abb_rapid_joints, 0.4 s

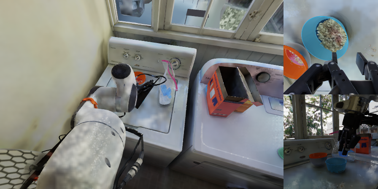R joints -27 -6 43 -130 6 146 -58, 569 170 126, 33 9 -94, -90 34 -28, 39. Camera 161 -36 769, 55 19 -81, 29 -96 -3
MoveAbsJ [-27.0,-5.6,43.5,-130.3,5.7,146.5,-58.3], vmax, fine, tool0;
g_MoveTo 39.4;

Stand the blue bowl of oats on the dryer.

MoveAbsJ [-27.3,1.5,44.0,-132.5,-2.2,153.7,-53.0], vmax, fine, tool0;
g_MoveTo 40.1;
